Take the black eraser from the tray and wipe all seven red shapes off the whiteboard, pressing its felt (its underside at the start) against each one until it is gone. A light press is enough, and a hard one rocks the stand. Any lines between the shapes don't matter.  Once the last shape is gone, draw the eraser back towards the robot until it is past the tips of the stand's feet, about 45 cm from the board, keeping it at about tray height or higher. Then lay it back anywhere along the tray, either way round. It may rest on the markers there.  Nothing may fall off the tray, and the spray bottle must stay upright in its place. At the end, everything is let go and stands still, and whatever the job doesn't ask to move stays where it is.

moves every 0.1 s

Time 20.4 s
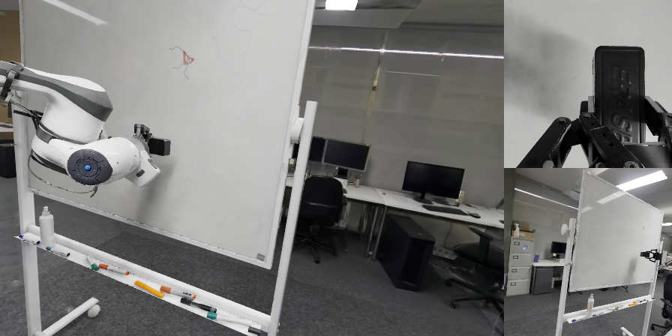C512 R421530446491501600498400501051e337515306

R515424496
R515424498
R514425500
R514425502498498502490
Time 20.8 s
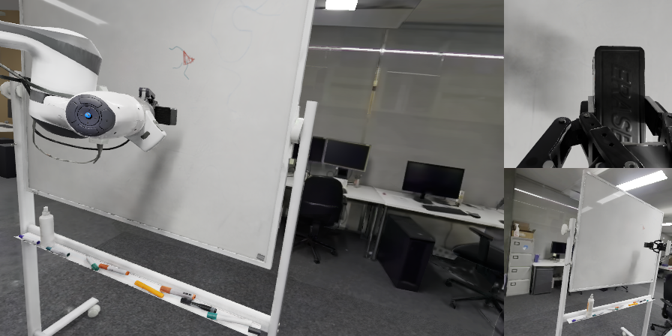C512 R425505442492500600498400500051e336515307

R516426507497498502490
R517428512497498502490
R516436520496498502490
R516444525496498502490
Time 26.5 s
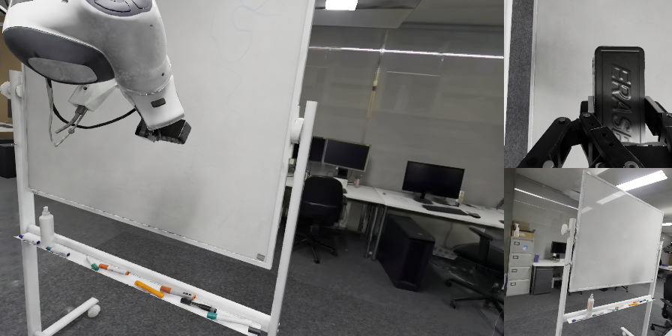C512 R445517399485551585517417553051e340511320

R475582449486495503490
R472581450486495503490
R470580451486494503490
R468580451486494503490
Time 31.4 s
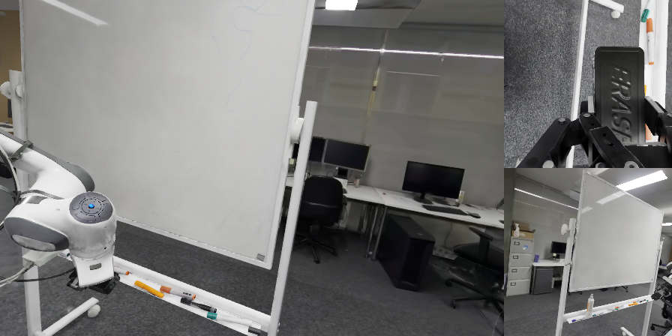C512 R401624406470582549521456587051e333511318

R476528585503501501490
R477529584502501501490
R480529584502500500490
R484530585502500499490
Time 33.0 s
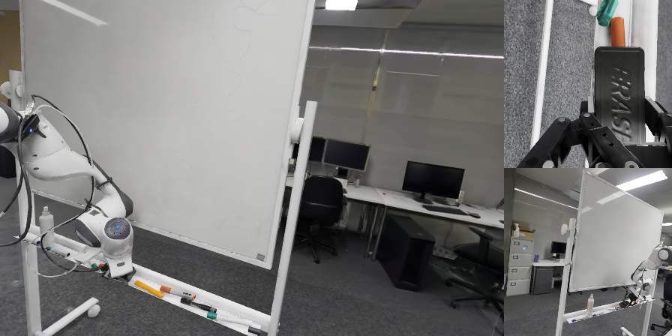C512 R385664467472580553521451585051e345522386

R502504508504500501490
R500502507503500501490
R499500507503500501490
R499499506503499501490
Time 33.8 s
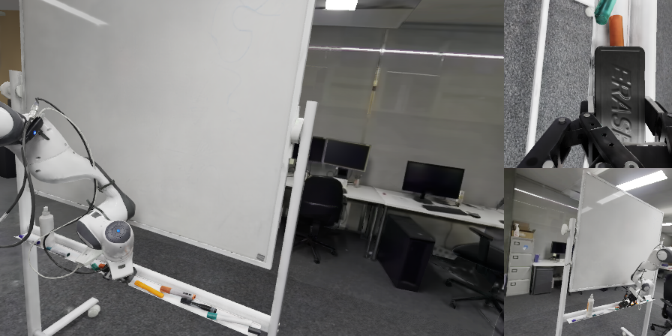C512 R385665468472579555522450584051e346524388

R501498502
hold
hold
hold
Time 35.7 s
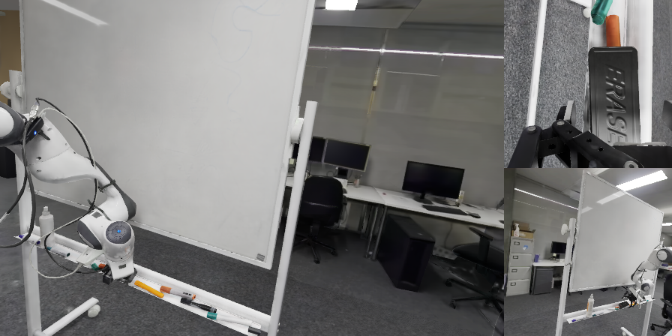C512 R386665469472578556522449583088e346523387

R502466478
R502450468
R501439462
R498434459
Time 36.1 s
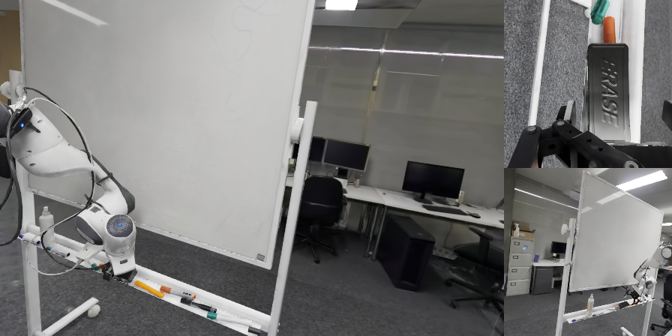C512 R389655463472579555520449584088e346518379

R496443463
R493454469
R492470477
R493484484
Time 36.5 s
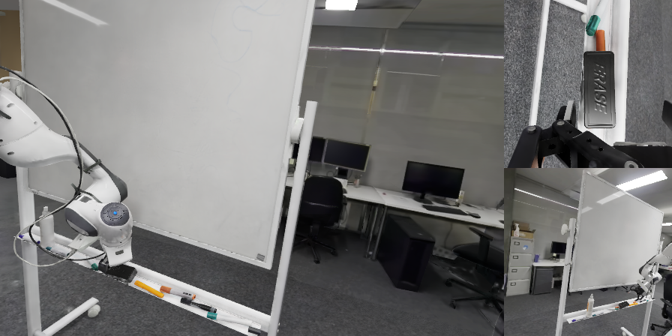C512 R389643457471577557521447582088e346512364

R494493489
R496497492497501499500
R498498493497501499500
R498497494497501499500
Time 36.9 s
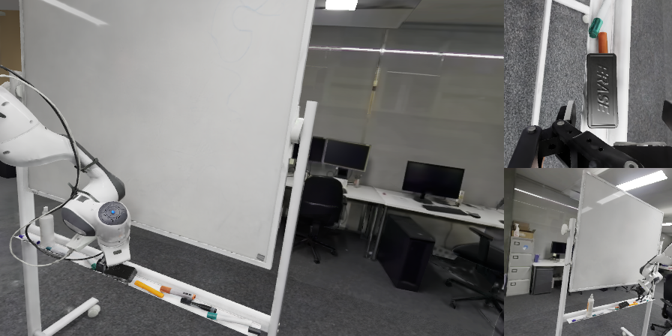C512 R388643455471578556521448583088e346511361

R498496496
R497496498
R497497499
R498499499
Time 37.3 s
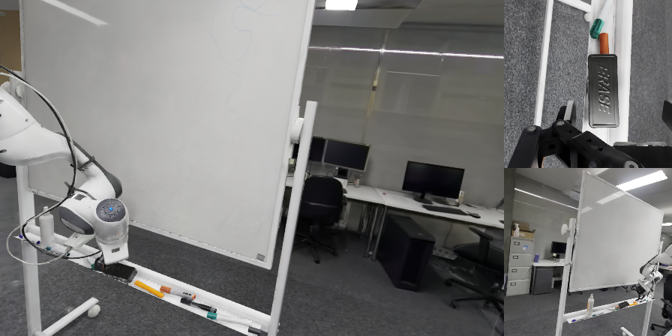C512 R387641454472579555521449583088e345511359

hold
hold
R502501500
R502501501
R502501501
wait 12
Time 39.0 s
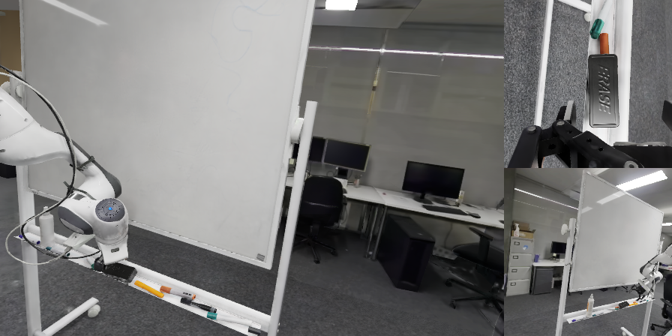C512 R388641454472579555522449583088e345510359

hold
hold
hold
hold
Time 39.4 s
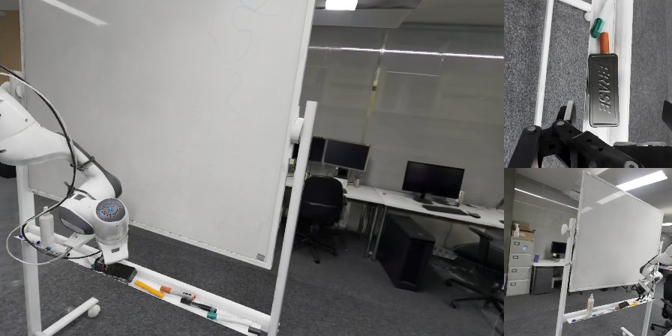C512 R388642454472579555521449583088e345511359

done
